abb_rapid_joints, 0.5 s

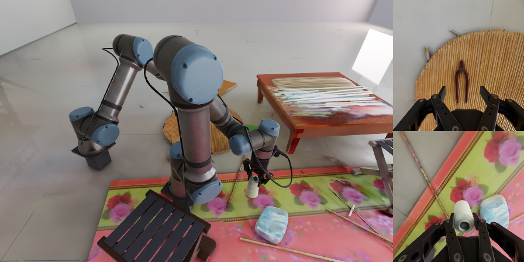R joints -125 -86 -149 -37 91 -15, 163 -563 131, 0 0 -100, -34 -94 0, 50. L joints -99 -133 -87 -51 90 -40, 656 54 80, 0 0 -100, 52 -85 0, 87. Camera -538 -625 908, 71 37 -60, 46 -89 0
T_ROB_R: MoveAbsJ [-125.0,-85.5,-148.9,-37.1,90.5,-15.3], vmax, fine, tool0;
T_ROB_R: g_MoveTo 49.7;
T_ROB_L: MoveAbsJ [-98.9,-133.2,-87.2,-51.3,89.8,-40.0], vmax, fine, tool0;
T_ROB_L: g_MoveTo 87.2;

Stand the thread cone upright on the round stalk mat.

T_ROB_R: MoveAbsJ [-125.0,-82.4,-147.7,-41.5,90.5,-15.3], vmax, fine, tool0;
T_ROB_R: g_MoveTo 9.8;
T_ROB_L: MoveAbsJ [-98.8,-131.7,-86.8,-53.1,89.8,-40.0], vmax, fine, tool0;
